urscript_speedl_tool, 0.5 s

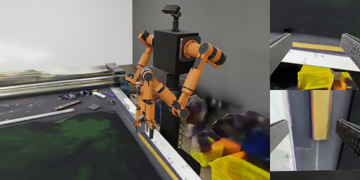R 48 875 1502, 0 100 -1, -93 0 -37, 72. L 64 660 1108, 0 100 -2, -47 2 88, 73. Base. Camera 899, 0 34 94, 100 0 0

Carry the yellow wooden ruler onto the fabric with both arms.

speedl(in_tool([0.000, 0.000, 0.000, 0.00, 0.00, 0.00]), a=5) # right
rq_move(0) # right
speedl(in_tool([0.000, 0.000, 0.000, 0.00, 0.00, 0.00]), a=5) # left
rq_move(0) # left
set_base([0.025, 0.027, 0.030])
